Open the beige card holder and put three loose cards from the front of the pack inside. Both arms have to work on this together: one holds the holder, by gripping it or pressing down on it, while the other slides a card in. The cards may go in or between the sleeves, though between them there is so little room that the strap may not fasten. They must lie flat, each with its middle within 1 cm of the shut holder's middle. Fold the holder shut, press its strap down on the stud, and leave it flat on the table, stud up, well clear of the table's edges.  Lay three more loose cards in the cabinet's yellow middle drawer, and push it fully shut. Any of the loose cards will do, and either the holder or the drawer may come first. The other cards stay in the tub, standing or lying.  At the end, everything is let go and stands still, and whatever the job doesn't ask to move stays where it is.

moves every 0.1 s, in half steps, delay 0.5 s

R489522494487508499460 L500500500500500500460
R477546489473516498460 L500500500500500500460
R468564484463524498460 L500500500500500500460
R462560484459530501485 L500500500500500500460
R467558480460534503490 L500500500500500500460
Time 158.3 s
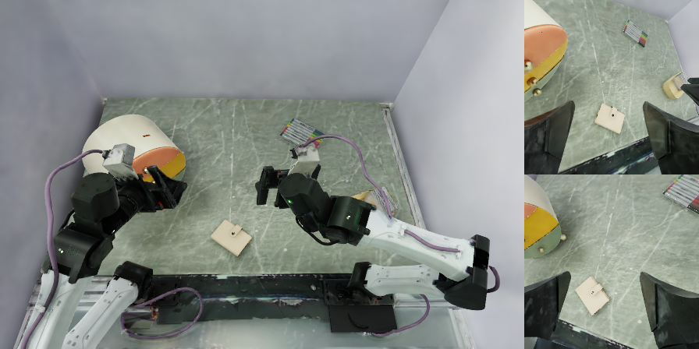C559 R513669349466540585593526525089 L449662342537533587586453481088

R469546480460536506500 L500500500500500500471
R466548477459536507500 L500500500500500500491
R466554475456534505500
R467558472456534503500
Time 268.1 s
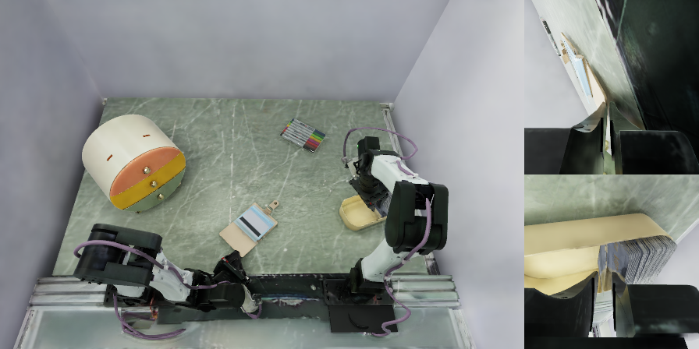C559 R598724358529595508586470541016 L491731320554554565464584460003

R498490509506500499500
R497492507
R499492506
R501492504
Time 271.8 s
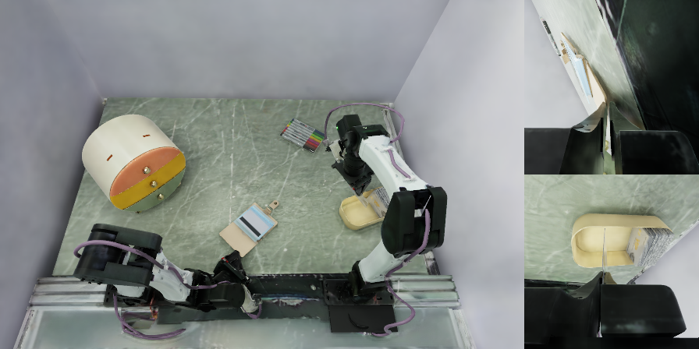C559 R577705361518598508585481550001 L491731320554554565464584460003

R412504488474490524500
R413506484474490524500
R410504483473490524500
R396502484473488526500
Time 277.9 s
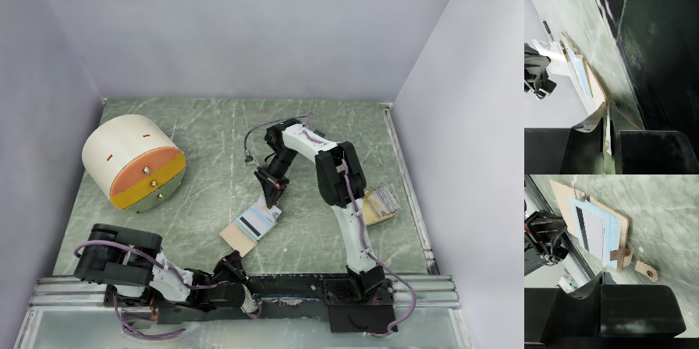C559 R511722356454571446547571552001 L491731320554554565464584460003

R488516492
R487514488
R487512486
R487510486
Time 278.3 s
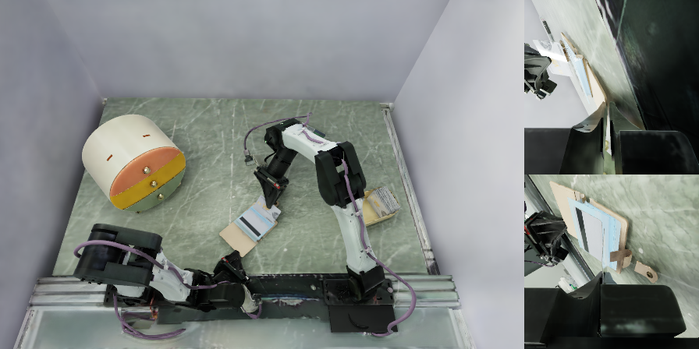C559 R511722356454571446548571552001 L491731320554554565464584460003

R485508489
R488508490
R488508492
R491508496
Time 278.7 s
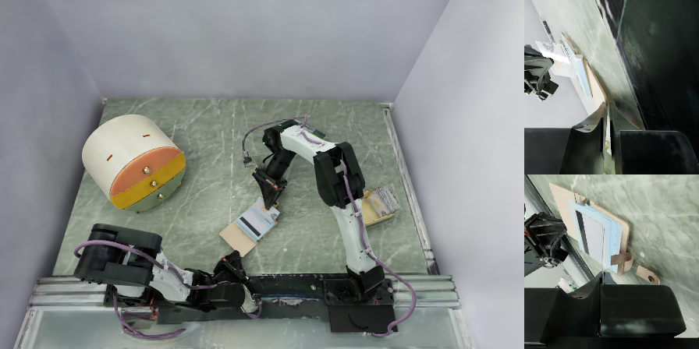C559 R509723355454571446548571552001 L491731320554554565464584460003

R493508497
R494508499
R494508499
R494508499
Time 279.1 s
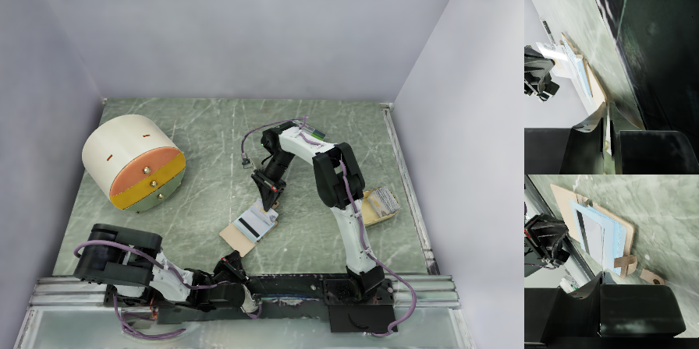C559 R509723353454571446548571552000 L491731320554554565464584460003

R496508499
R498508500
R500508500
R500506502
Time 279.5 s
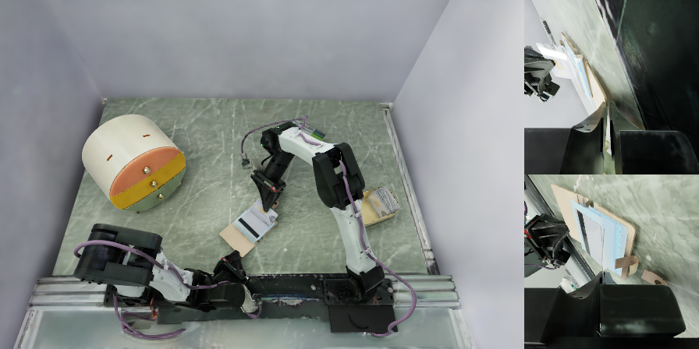C559 R508723353454571446549571551000 L491731320554554565464584460003

R502506500
R502506500
R502506500
R502506500
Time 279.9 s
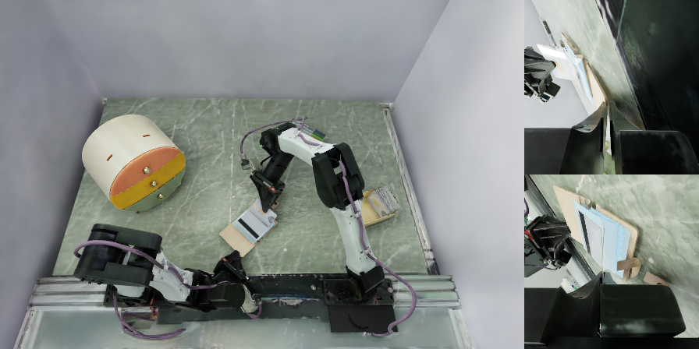C559 R508723353454570446548571551000 L491731320554554565464584460003

R502506500
R502506500
R502506500
R502506502
R502504502
R502504500
R495500495
R487494488500502500500
R480486482504502499500
R475480477508502498500
R473470479516502490500
R473462481523502485500
R475450487530504479500
R477442489535506474500
R479442486537508472500
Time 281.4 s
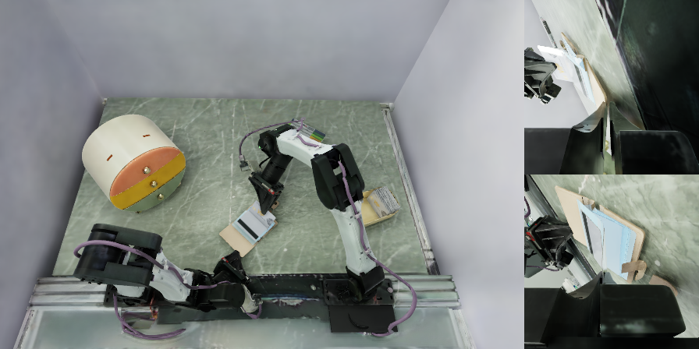C559 R506723350455571446549571551000 L491731320554554565463584460003

R481444486538510469500
R479446486539512471500
R479448488541512471500
R476450491541512473500
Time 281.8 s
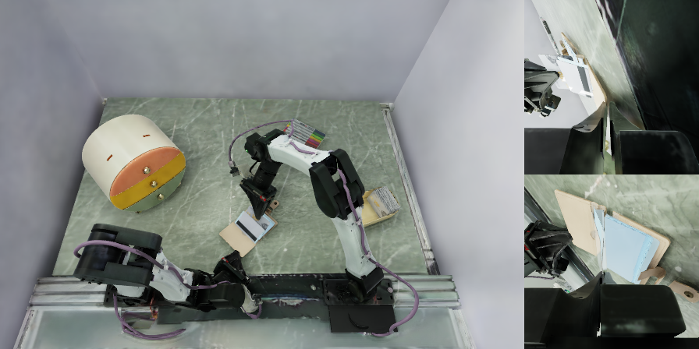C559 R502722346464581453553559561001 L491731320554554565463584460003

R474448493543512472500
R473450489544512474500
R479456486543514470500
R482470483538514469500
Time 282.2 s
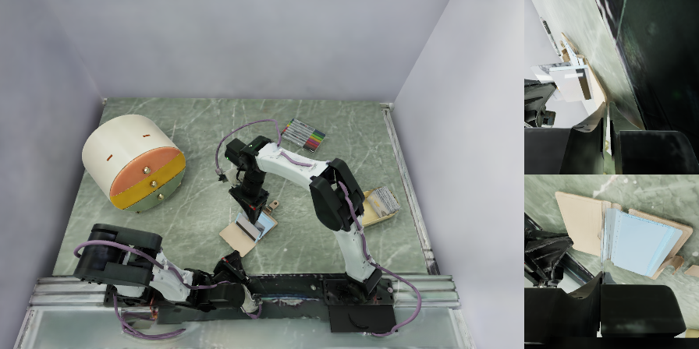C559 R498719341480593469560537571001 L491731320554554565463584460003

R484484483536514468500
R510492508530514469500
R535490531525514472500
R541480540517514482500
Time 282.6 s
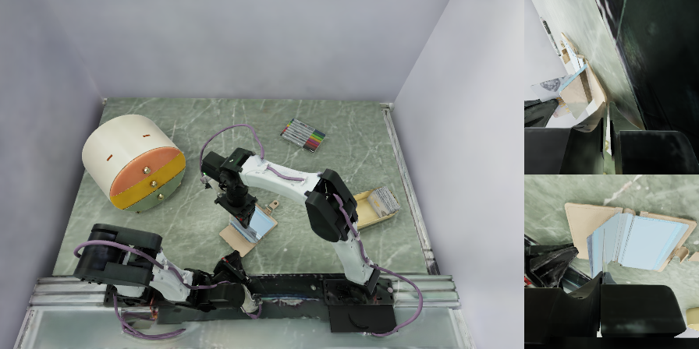C559 R493717338492599487562515577001 L491731320554554565463584460003

R541476548514514487500
R538480545510512490500
R537482539508510490500
R533484530507508492500
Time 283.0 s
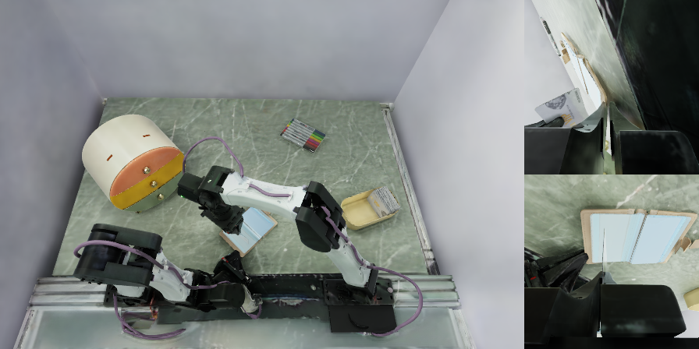C559 R488717333506599508562490578001 L491731320554554565463584460003

R532488524505506493500
R531490522503506493500
R528488525503506495500
R527488529503506495500
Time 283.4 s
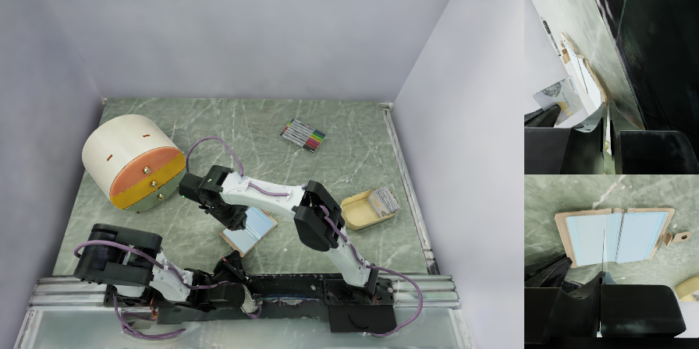C559 R491717337512598515563481575001 L491731320554554565463584460003

R529488529503506495500
R526488525503504497500
R523486520
R518482517
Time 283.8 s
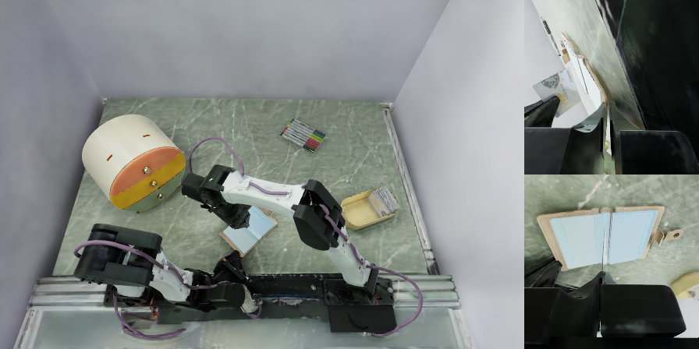C559 R494718339516597517563477574001 L491731320554554565463584460003

R512478516
R513476514
R513476514
R511478512
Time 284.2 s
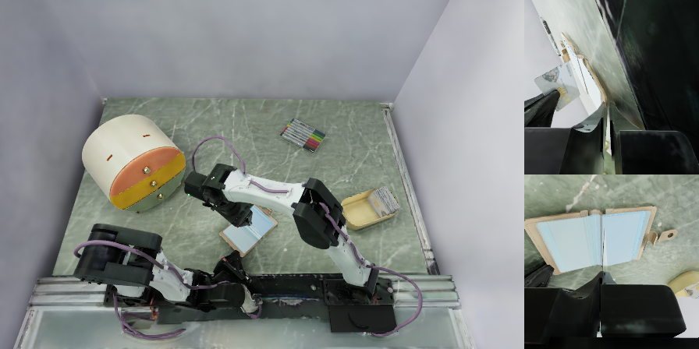C559 R496719341519597518563474573001 L491731320554554565463584460003

R506478509
R503480503
R500484500
R500490498
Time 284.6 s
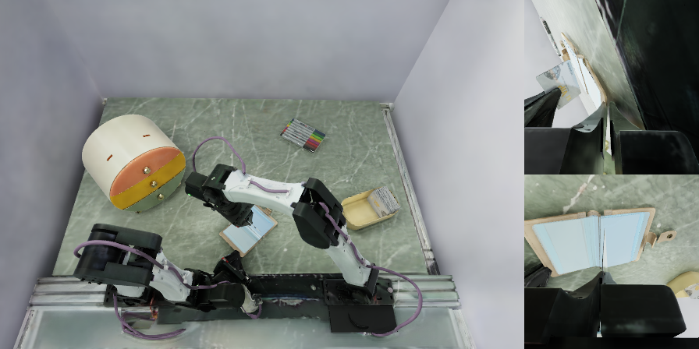C559 R497720342519596518563474573001 L491731320554554565463584460003

R498494498
R496496501
R496498501
R496500501
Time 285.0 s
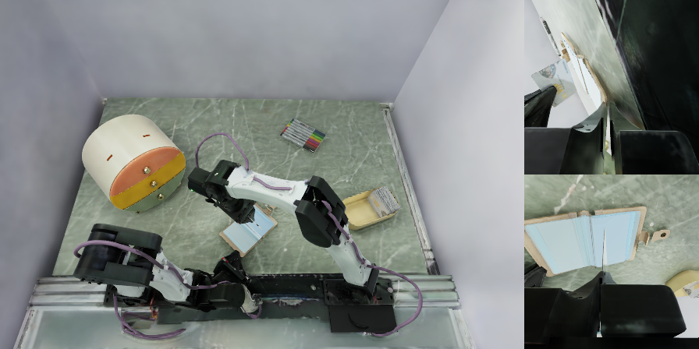C559 R498718343519596519564474572001 L491731320554554565463584460003

hold
hold
R495508497
R492512493500504500500
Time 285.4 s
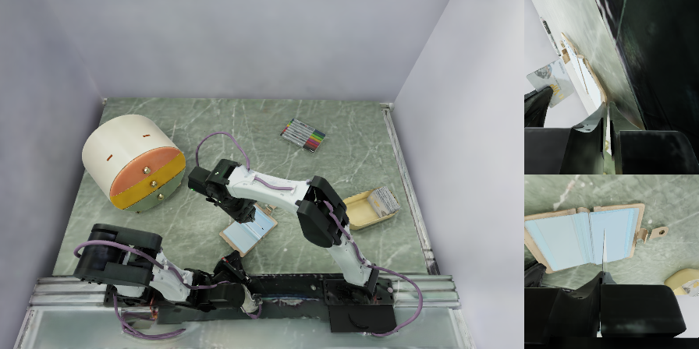C559 R498717343518597519564474572001 L491731320554554565463584460003

R490516492
R490520492500506500500
R488526492500508500500
R485530489500508500500
R486528491498506498500
R488528490
R490528492
R492530491
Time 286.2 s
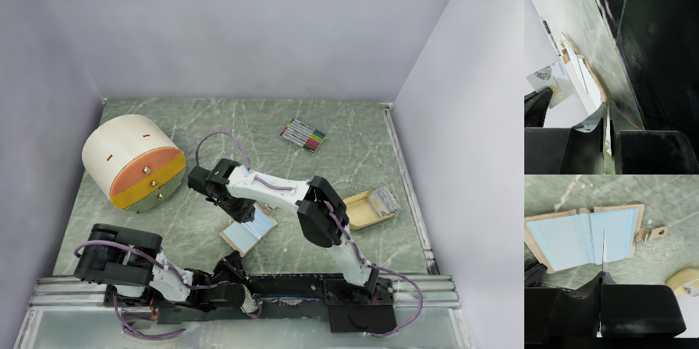C559 R498717343518597519565474571001 L491731320554554565463584460003

R492532491
R492532491
R494528493
R495518495
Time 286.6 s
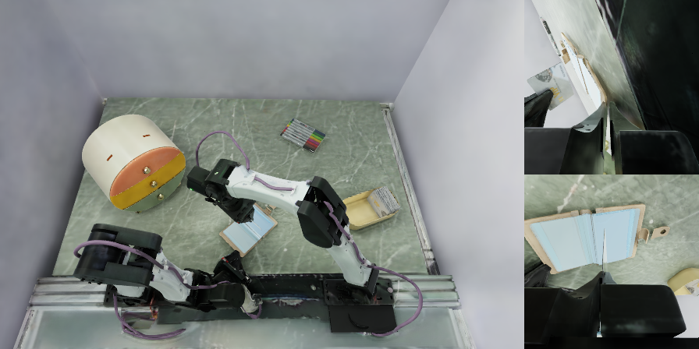C559 R497716343517597519567474570001 L491731320554554565463584460003

R495506497
R498500498
hold
hold
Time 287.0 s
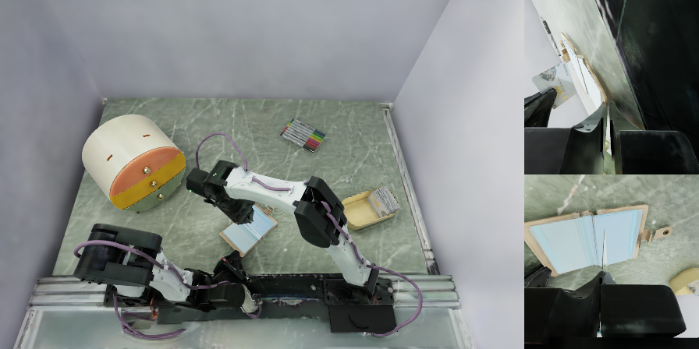C559 R497719343520596518567473570001 L491731320554554565463584460003

hold
hold
hold
R502502498
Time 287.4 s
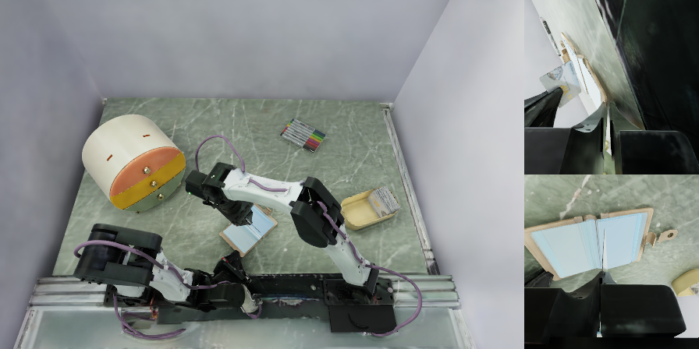C559 R496720342520596518567473569001 L491731320554554565463584460003

R502504498
R502508498500500498500
R503510495
R505512497499500494500
R505516495499500494500
R507516496499500494500
R505514497
R506510499
R506510499
R506510499
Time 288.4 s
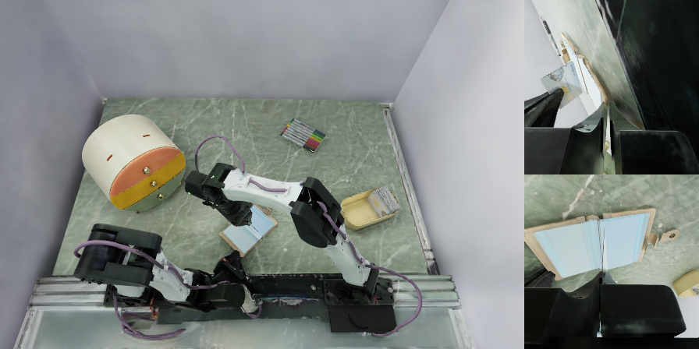C559 R496721342519597517567474569001 L491731320554554565463584460003

R506510499
R506510499
R504506499
R504504499
R504504499
R504502499
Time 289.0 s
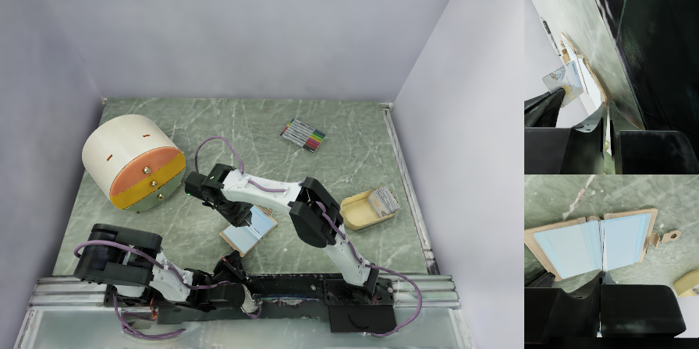C559 R496721342520597517567474569001 L491731320554554565463584460003

R504502501
R504502501
R504502501
R504502501
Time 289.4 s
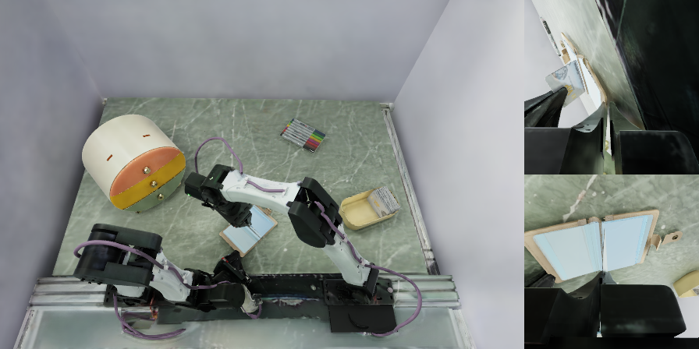C559 R496722342520596517567474569001 L491731320554554565463584460003

R504502501
R504502501
R504500501
R504500501
R501498504
R497494505
R497494505
R499494506
R500494508
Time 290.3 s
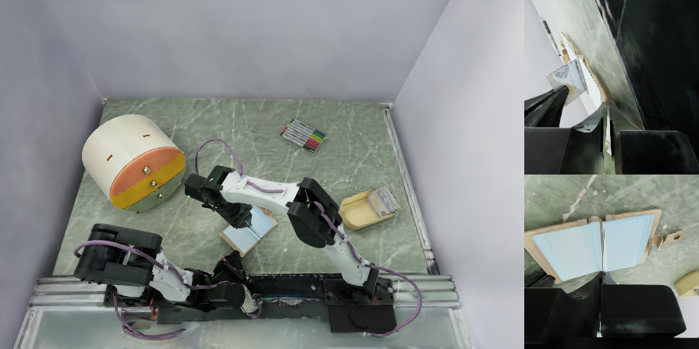C559 R496723341521596517567473570001 L491731320554554565463584460003

R503494512
R503496512
R503496514
R506496517
R506496519
R509498521
R509496521
R510496518
R510496518
R510496518
R510496518
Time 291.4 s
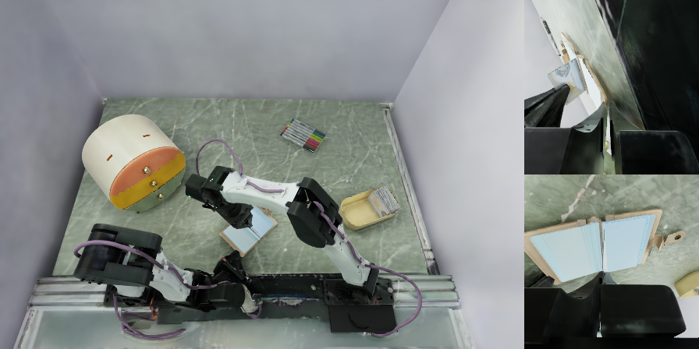C559 R496723341521596516567474569001 L491731320554554565463584460003

R510496518
R510496516
R510496516
R509496514
R509496514
R509496514
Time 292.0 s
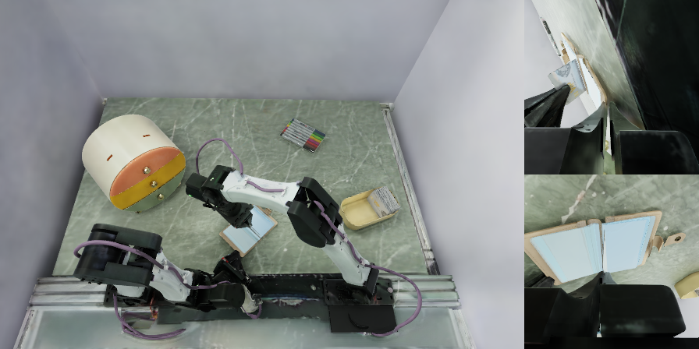C559 R496724342520597516567474570000 L491731320554554565463584460003

R509496514
R509496514
R509496514
R509496514
R509496514
R509496514
R507496513
R507496513
R507494513
R507492513
R505490513
R504488511
R504488511
R504488511
R504488511
R505488513
R504488511
R504488511
R504488511
R504488511
R504488511
R504488511
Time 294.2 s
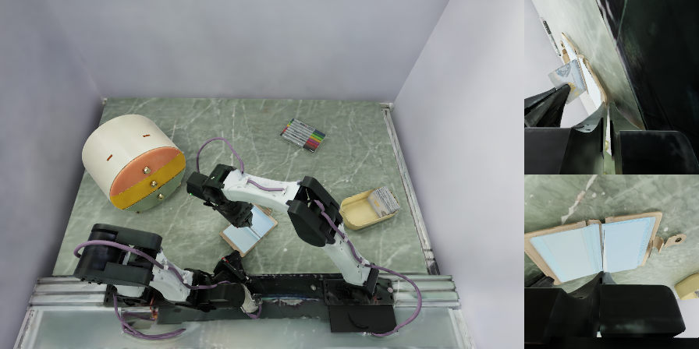C559 R496724342520597515567476570000 L491731320554554565464584460003

R504488511
R504488511
R504488511
R504486511506500501500
R503482512506500501500
R503478512507500503500
R501476512507500503500
R503476512507500503500
R503476512507500503500
R501476512507500503500
R503476512507500503500
R503476512507500503500
R500476510507500503500
R500478510507500503500
R502480510506500501500
R502484508506500501500 L498504498
R501490506 L498504498
R501494506 L498504498
R503496503 L498504498
R503498503 L498504498
R503498503 L498504498
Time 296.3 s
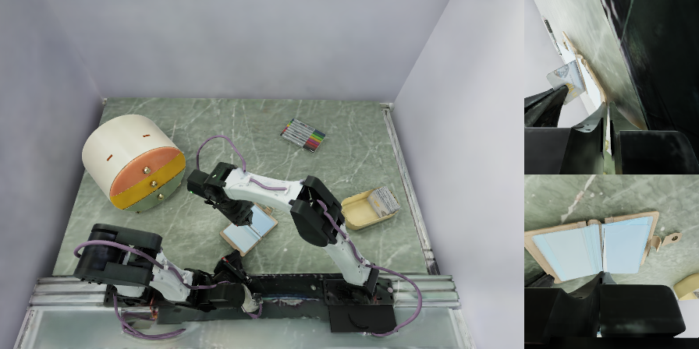C559 R496722343518597516567476570000 L491731320554553566465585461003

R503498503
R503498503
L498500500500500500504
hold
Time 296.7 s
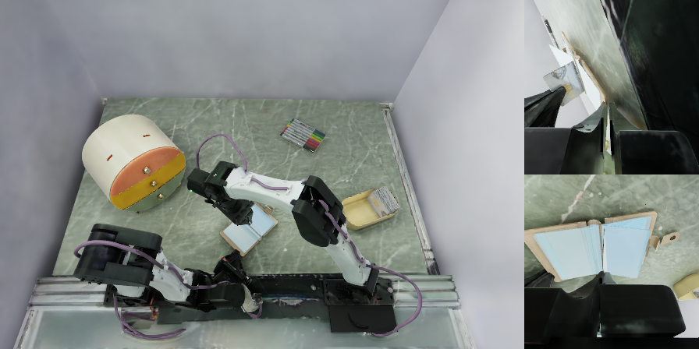C559 R496721343517597516567476570000 L491731320554553566465585461003

hold
hold
hold
hold
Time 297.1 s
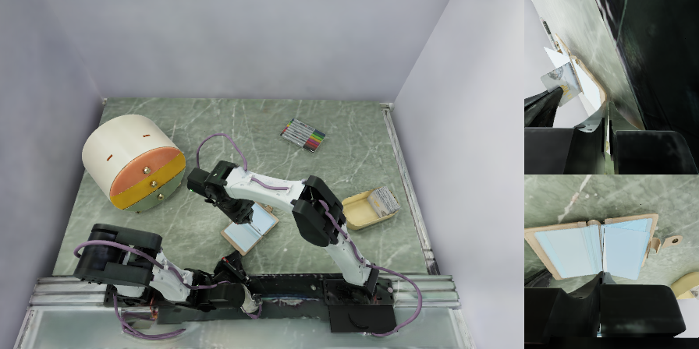C559 R497720344518597518567475570000 L491731320554554565464584460001

L498486500498500502500
L496474499
L509464512497500505500
R502504500 L524460527497498503500
R504506499 L542468544
R499506494 L551474557
R495510485491500504500 L549484549
R488510474487500505500 L548492541507500496500
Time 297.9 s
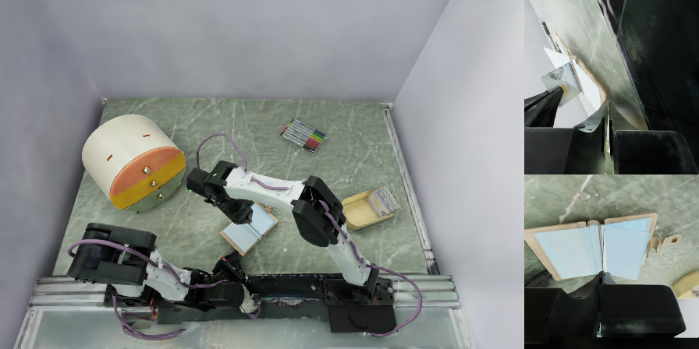C559 R496720343518597518568475569000 L490730320554556563462583459001

R479514468484500510500 L547488529510500490500
R476514466484500512500 L544486523509498484500
R477514468484500512500 L535496519507498484500
R480514472486500509500 L528504514505498487500
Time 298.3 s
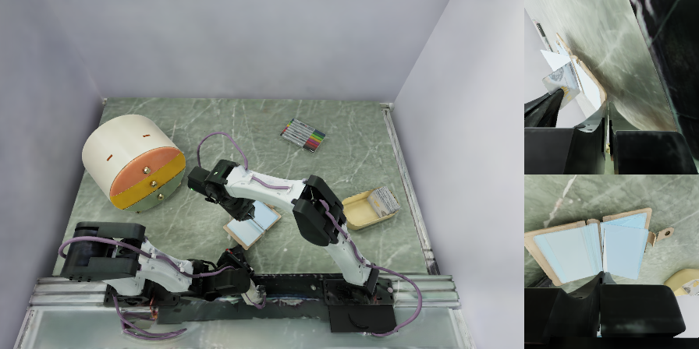C559 R499719347522595524566467567000 L493730324550561561459579454001

R480512476488500509500 L523506511504498489500
R486510481491500506500 L516504509501500494500
R489508488495500505500 L511504506
R497506495 L509506504
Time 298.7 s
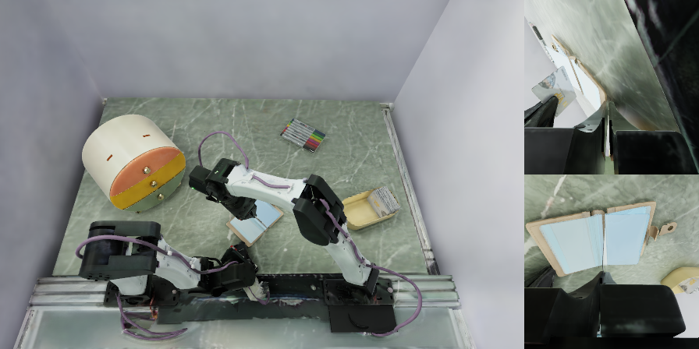C559 R500719348523594524566467568000 L495732327549561562457579456001

R500506498 L509506504
R502498500 L509506504
R502490500 L509506504
R500484500 L509504504
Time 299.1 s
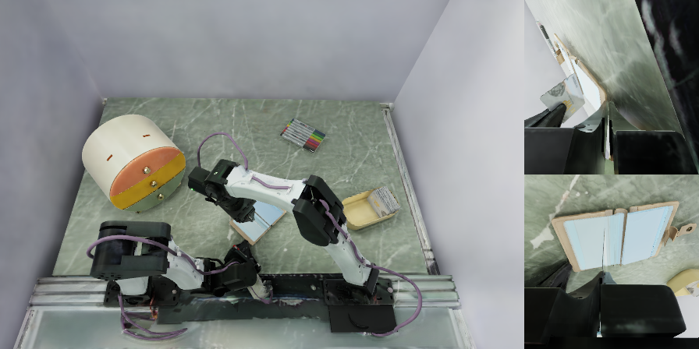C559 R498720344520596519567473569001 L497732328551557564461582458001

R498480498 L506506501
R496476499 L504506501
R494472499 L504506501
R494472501 L504506501
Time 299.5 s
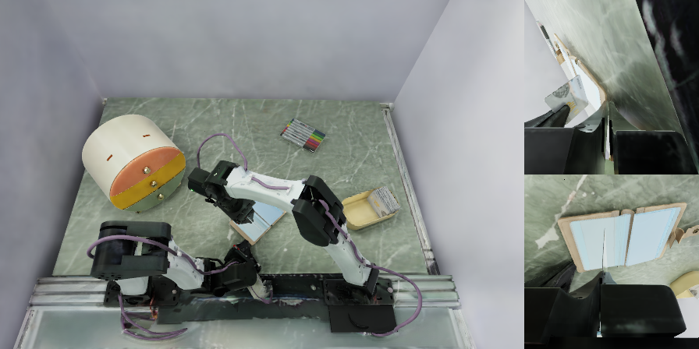C559 R497720344519597517567474570001 L497732329552557564461582458001

R497476503 L504506499
R500482502 L504506499
R500484502 L504506499
R498484502 L504506499
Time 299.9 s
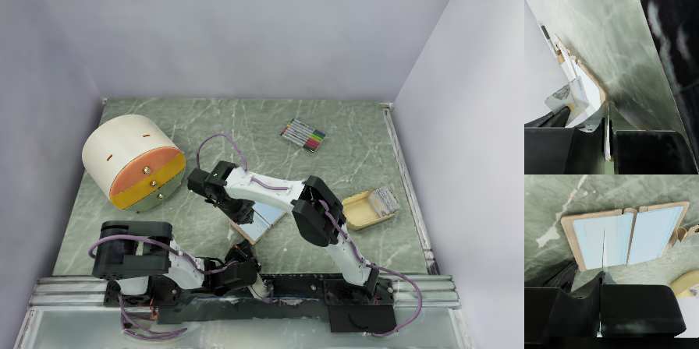C559 R497720343519597517567474570001 L498732329552557564461582459001

R498486502 L504506499
R500492502 L504506499
R502496502 L504506499
L504506499
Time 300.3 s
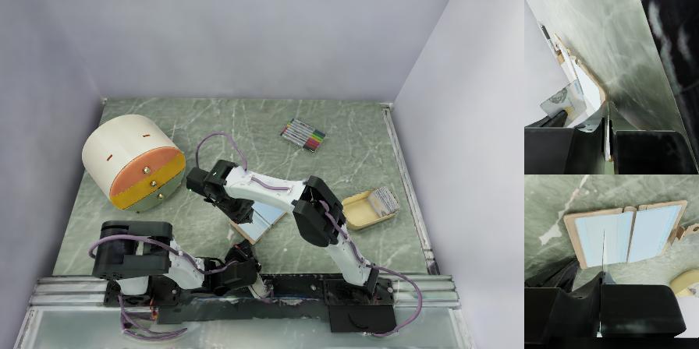C559 R497719343519597518567474570001 L498732329552557564461582459001

L504506499
L504506499
L504506499
L504506499
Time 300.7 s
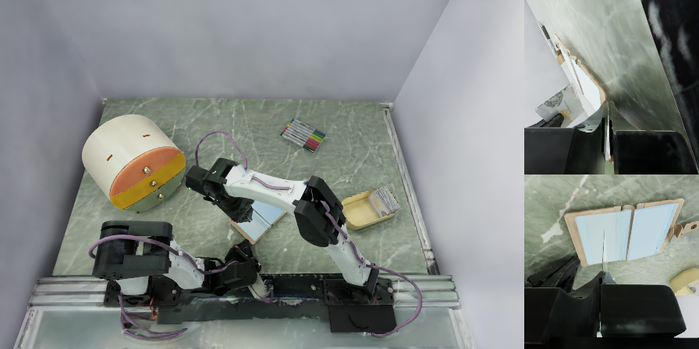C559 R496717343518597518567475569001 L498732329552557564461582459001

L504506499
L502496498500504498514
L501488496501508496513
L501490494502508498511
L496498493498508500500
L499498496
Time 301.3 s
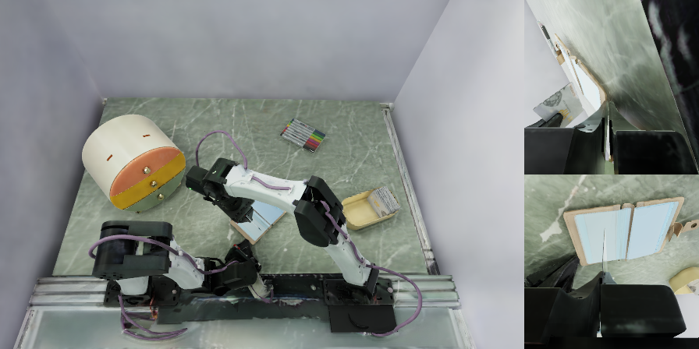C559 R497717343519597518567474569001 L498732329552557564461582459001

L502498500
L503498503
L505498505
L508498507
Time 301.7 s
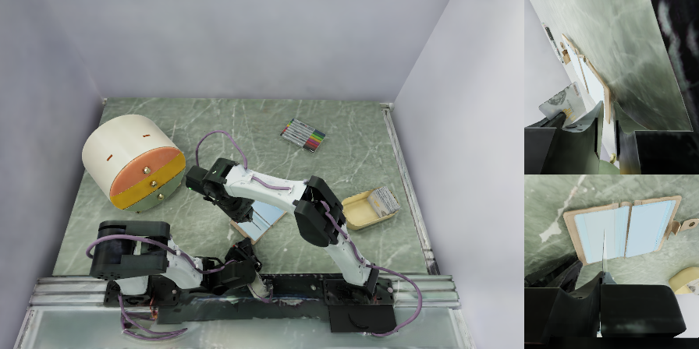C559 R497717343519597518567474569001 L498731329554555564462583460012

L508500509
L508500507
L506498507
L505500505
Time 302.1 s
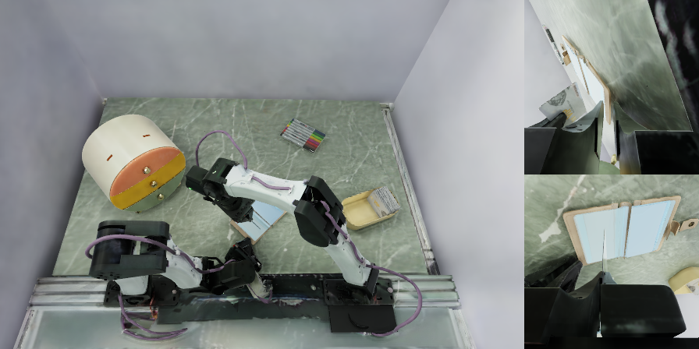C559 R497717343519596518567474569001 L498731329555556563461583460012

L505500505
L505500505
L505500505
L503500503
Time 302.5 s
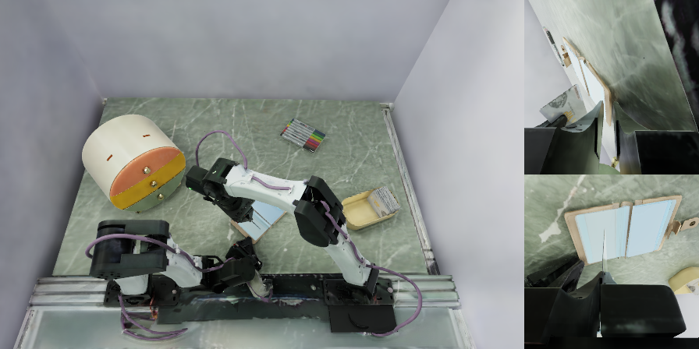C559 R497717343519596518567474569001 L499730330555556562461583460012

hold
hold
hold
hold
hold
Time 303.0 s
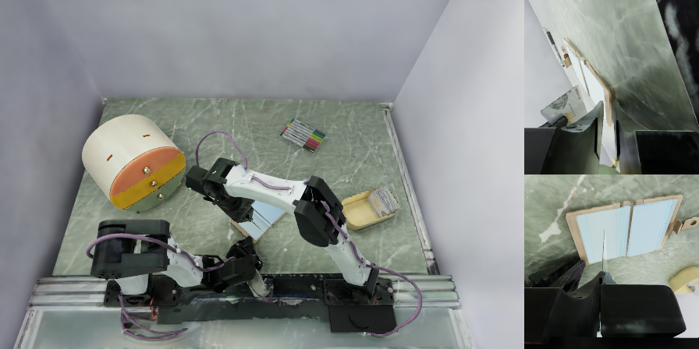C559 R497717343519596518567474569001 L499730330556556562461583460012

hold
L503500505
L506502509
L506502509
L501502506
L498502502
L496502501
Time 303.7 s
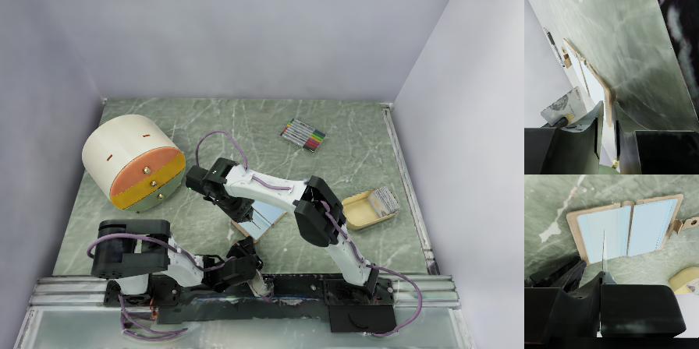C559 R497717343519597518567474569001 L500730330556556562461583460012

L496502501
L496502501
L496502501
L496502501
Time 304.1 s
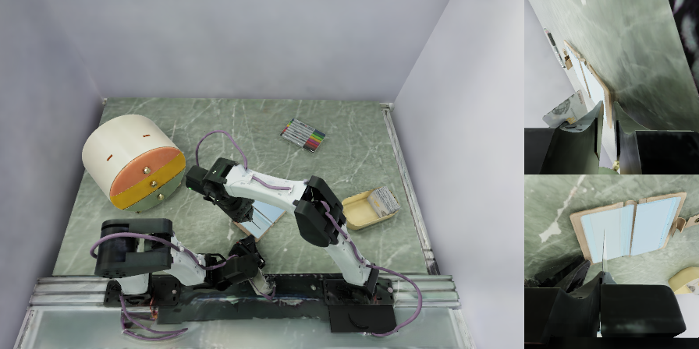C559 R497717343519597518567474569001 L501730331556556562461583460012

L496502501
L496502501
L496502501
L496502501
L496502501
R516502519500498498500 L496502501
R532504536500494498500 L496502501
R546504553500492498500 L496502501
R561508563497490497500 L496502501
R564518562497490495500
R558526553497488495500 L496502501
R544528533497488495500 L496502501
R531532522497490495500
R522536516499494494500
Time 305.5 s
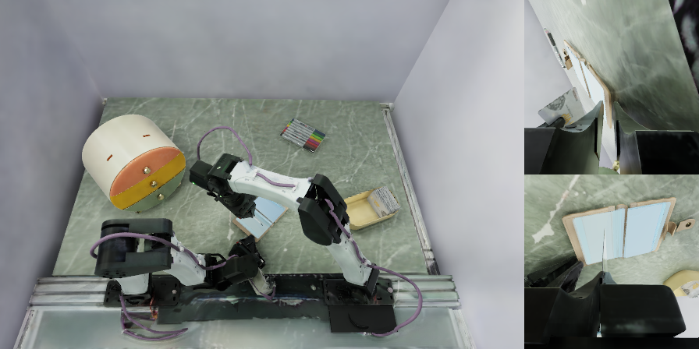C559 R498716346517597519566475571000 L501730331556556562461583460012

R518534508499496494500
R520536506497498495500
R519538502497500495500
R519534502497502495500
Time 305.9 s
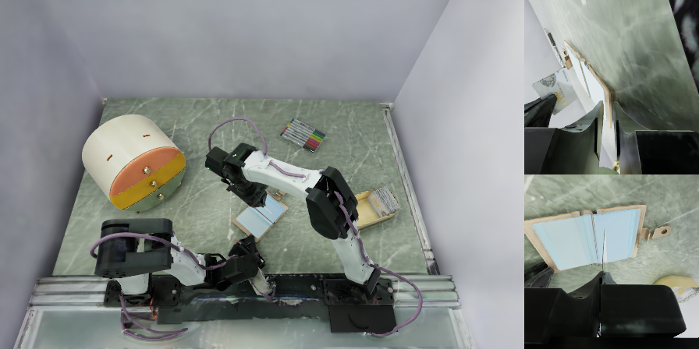C559 R506717356516597519564475573001 L501730331556556562461583460012

R518528500497502495500
R516524501497502495500
R518522498496502493500 L498500502
R520522498494502493500 L501496504
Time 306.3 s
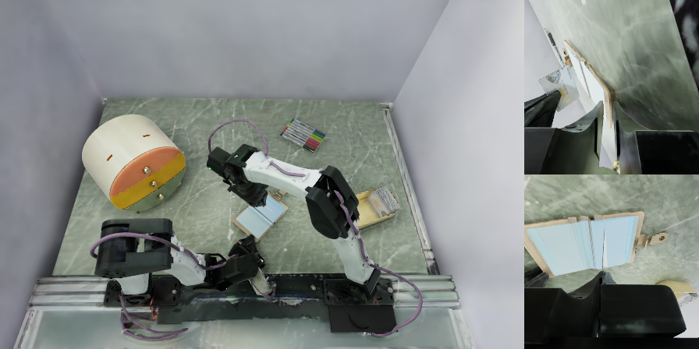C559 R506719357516597520562474574001 L501730331556556562461583460012

R520522498494502493500 L501492504
R518520498494502493500 L503488503
R512516497497500495500 L503484503
R505512497 L505478503
